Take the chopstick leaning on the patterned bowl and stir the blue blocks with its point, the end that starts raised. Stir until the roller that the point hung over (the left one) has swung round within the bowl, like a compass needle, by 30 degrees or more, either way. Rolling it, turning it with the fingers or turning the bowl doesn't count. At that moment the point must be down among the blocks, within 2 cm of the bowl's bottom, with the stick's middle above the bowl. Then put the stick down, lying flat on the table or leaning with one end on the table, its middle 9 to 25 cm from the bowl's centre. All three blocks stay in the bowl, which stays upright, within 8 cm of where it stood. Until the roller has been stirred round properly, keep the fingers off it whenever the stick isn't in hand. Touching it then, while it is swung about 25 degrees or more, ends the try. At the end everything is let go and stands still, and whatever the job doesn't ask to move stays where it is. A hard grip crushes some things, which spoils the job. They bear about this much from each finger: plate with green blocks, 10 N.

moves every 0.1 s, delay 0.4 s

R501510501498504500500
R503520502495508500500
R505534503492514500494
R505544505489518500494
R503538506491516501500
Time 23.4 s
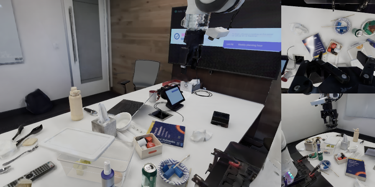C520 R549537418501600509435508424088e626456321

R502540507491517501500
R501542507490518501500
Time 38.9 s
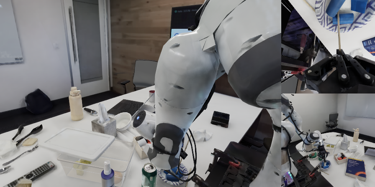C520 R554632405562572531454501589005e537497310

hold
hold
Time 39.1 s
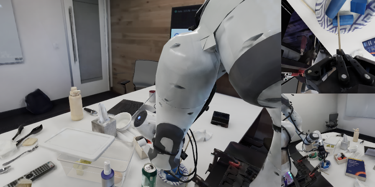C520 R554633404561573531455500589005e537497310

hold
hold
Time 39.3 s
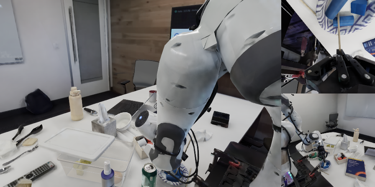C520 R554634403560574531455499589005e537496310

hold
R499496503
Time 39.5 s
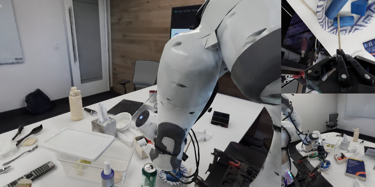C520 R554634403559574531455499589005e538496310

R498491504499500500496
R499488509496499503496
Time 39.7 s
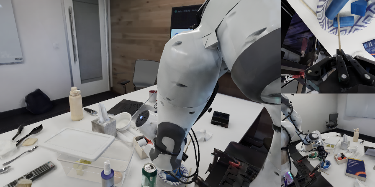C520 R554634403559574531455499589005e538496310

R500485513494499506496
R504487516489498511496
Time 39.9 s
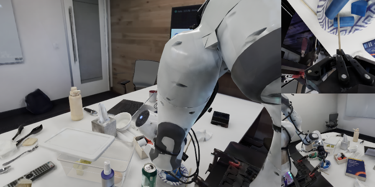C520 R554634403559574531455499589004e538496310

R508491518485497515496
R511496517482496518496
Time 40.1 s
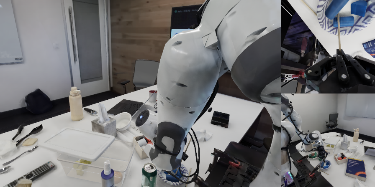C520 R553633403559575531454500589004e538495311

R511499516481496520496
R508503513480496521496
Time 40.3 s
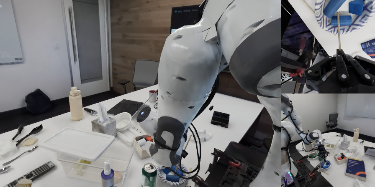C520 R553632406557577530453501588004e538493313

R505505511480496522496
R502506510480495522496
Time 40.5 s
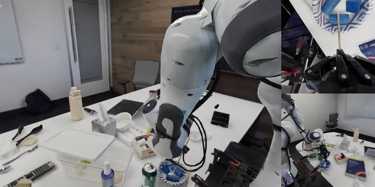C520 R555631409551582526450503587004e539488320

R500506511480495522496
R500507511481494521496
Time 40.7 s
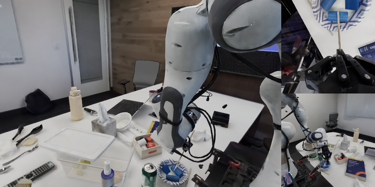C520 R557631413543588520447506585004e541482333

R499509512481494520496
R498512511482494520496
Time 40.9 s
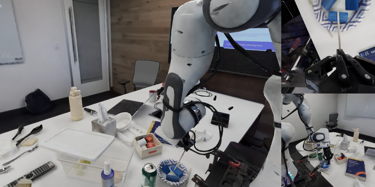C520 R559633415533594511445509583004e546477347

R497516508481494519496
R496521502479493519496
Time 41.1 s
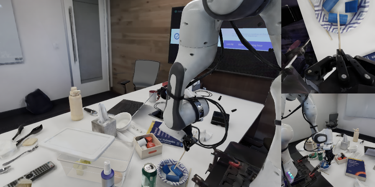C520 R560634417522597502442511580004e554473360

R494524500478493519496
R492528498478493518496
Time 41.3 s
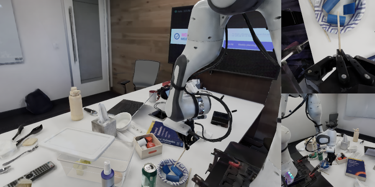C520 R561635420512599495438511578004e562471371

R492532497477493518496
R490535494477493518496
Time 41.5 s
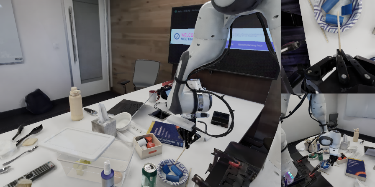C520 R562636423502599488435510575004e569471379

R489537493477493519496
R487538492477493518496
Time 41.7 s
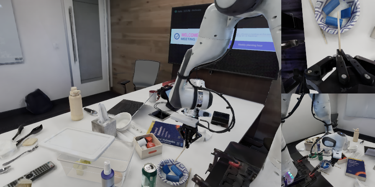C520 R562637424492598480431509572004e575472385

R487539491477493518496
R487539490480494515496
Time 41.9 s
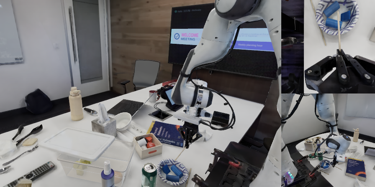C520 R562638425484594471428509569004e579475390

R488539488482495513496
R490537486486496508496
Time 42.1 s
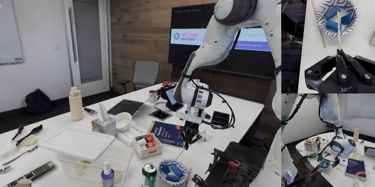C520 R562641426477590462424508565004e582479396

R492534485488497505496
R493528484490498502496
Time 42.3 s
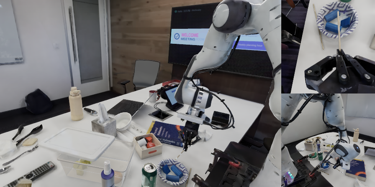C520 R561644427470584454422506562004e585484402

R494522484492498501496
R496517484492498500496
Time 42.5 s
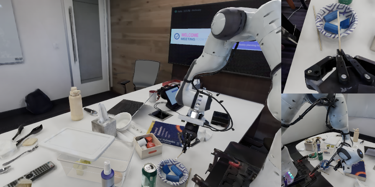C520 R560648427465579449420504560004e587490406

R497513483493498500496
R498511483493499499524
